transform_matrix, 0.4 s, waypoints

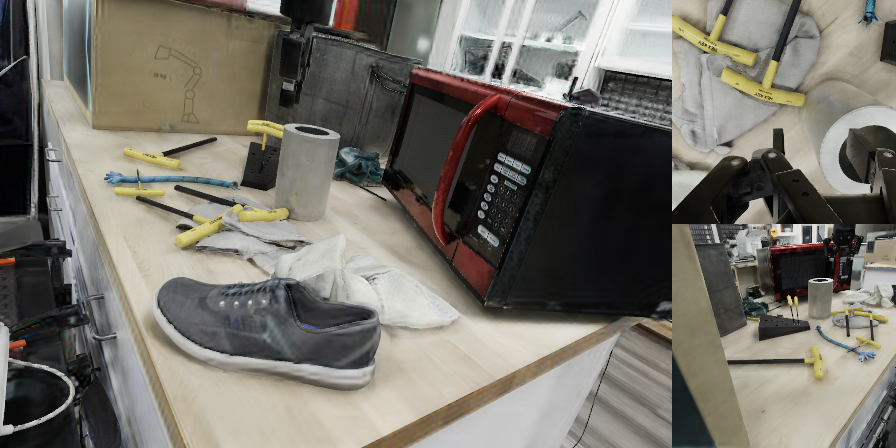R 522 -45 209, -3 3 -100, 66 75 0, 46. Camera 156 -648 303, 60 71 -38, 80 -57 18
matrix: -0.751 0.659 -0.027 0.522 0.659 0.752 0.030 -0.045 0.040 0.004 -0.999 0.209; gripper: 0.046

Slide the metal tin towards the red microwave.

matrix: -0.700 0.715 -0.003 0.558 0.715 0.700 0.003 -0.042 0.004 0.000 -1.000 0.210
